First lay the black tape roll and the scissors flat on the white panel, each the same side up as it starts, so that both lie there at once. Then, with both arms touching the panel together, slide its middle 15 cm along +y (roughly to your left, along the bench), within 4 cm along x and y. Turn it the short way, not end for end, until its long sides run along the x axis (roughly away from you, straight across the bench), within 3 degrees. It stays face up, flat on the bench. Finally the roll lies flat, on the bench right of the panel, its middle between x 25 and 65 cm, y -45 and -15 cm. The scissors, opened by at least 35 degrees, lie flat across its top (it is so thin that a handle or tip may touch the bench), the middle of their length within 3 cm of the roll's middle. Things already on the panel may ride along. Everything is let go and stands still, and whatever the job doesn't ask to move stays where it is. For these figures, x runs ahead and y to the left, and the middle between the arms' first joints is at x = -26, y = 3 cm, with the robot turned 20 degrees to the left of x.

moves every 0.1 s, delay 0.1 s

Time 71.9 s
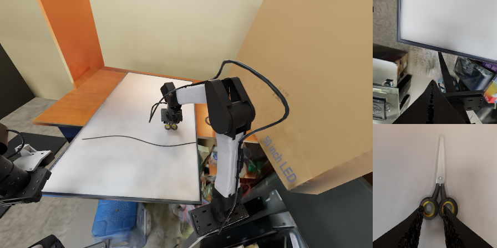C542 R497625386491590543598501518031 L416614281500600504598499521000

R506527496494501498500
R507527495494501497500
R506524494494500498500
R504514495496500499500
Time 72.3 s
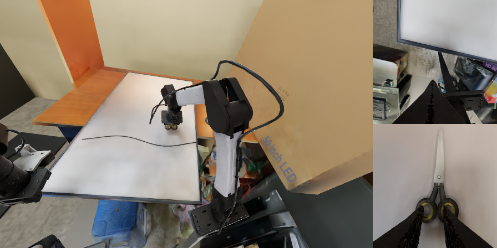C542 R498630385493591540599500517031 L416614281500600504598499521000

R500504499
hold
hold
hold
